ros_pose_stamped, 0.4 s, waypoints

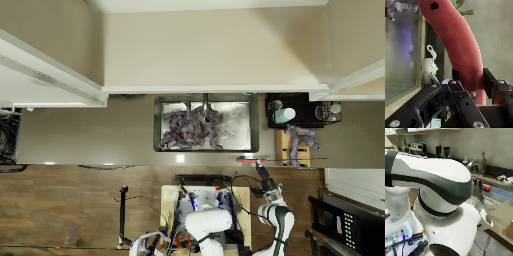R 338 -269 147, 90 43 -1, 0 3 100, 33. Camera 420 54 1150, 9 6 -99, 5 -100 -6
pose: {position: {x: 0.3380, y: -0.2688, z: 0.1470}, orientation: {x: 0.370, y: 0.607, z: 0.589, w: 0.383}}
gripper: {position: 0.0326}

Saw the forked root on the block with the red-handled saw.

pose: {position: {x: 0.3416, y: -0.1845, z: 0.1510}, orientation: {x: 0.365, y: 0.615, z: 0.584, w: 0.384}}
gripper: {position: 0.0001}
